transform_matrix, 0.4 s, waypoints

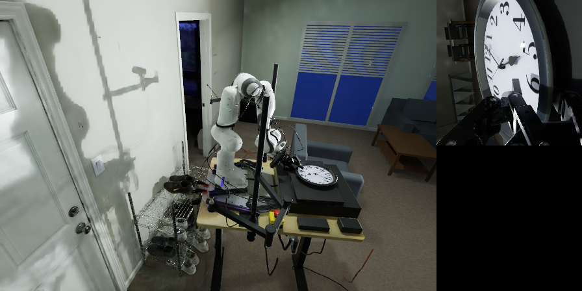R -486 -52 152, -85 28 -44, 42 -13 -90, 36. Camera -85 1192 1012, 9 -86 -50, -99 -11 1
matrix: 0.314 0.424 -0.849 -0.486 0.949 -0.135 0.284 -0.052 0.006 -0.896 -0.445 0.152; gripper: 0.036

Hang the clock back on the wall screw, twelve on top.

matrix: 0.314 0.424 -0.849 -0.484 0.949 -0.135 0.284 -0.052 0.006 -0.895 -0.445 0.152; gripper: 0.000
